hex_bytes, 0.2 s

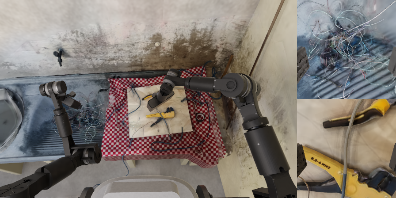R 29 1118 519, -12 98 17, 82 0 58, 80. L -448 1121 534, 13 97 22, 87 0 -49, 79. Camera 1285, -2 89 45, 100 2 0

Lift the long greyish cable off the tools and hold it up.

8087FF8197F67F582F0EB800800800800800800005
